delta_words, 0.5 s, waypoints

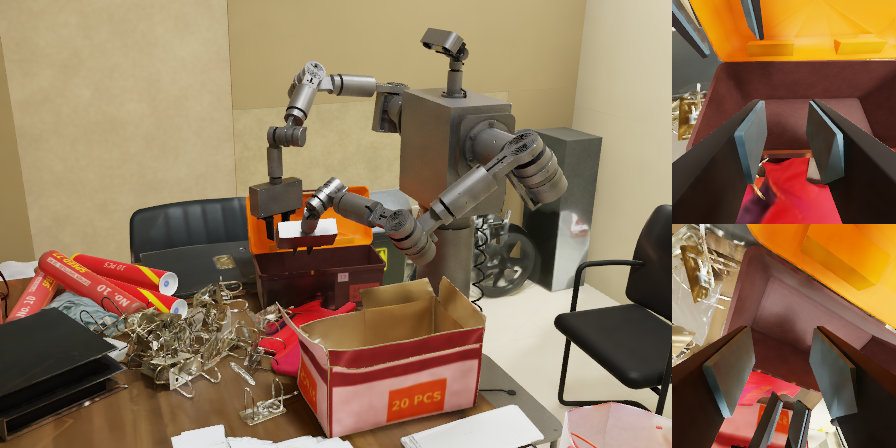R -165 722 1903, 2 100 -2, 76 0 65, 42. L -96 740 1831, -16 67 72, 98 0 21, 31. Camera 934, 0 34 94, 100 0 0

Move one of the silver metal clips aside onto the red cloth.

R left 2 down 5 tipaway 1 cw 1 close 2 L left 22 down 66 near 106 tipnear 11 ccw 27 tipright 11 close 1
